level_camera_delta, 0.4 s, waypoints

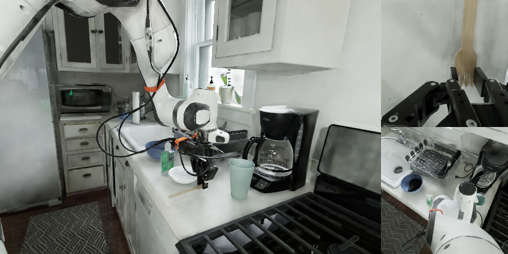R 58 373 721, 2 100 2, -56 0 83, 27. Camera 408, 1 22 98, 100 -4 0

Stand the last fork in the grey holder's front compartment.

R523347581523505463473
